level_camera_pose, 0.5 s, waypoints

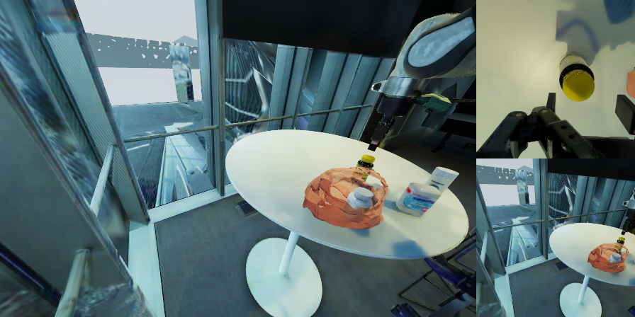R 486 229 514, -1 100 2, -73 0 -69, 65. Camera 383, 1 49 87, 100 -2 0
R622557378499600502427500431065

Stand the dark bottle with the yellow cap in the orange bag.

R622570379500600499428500431065
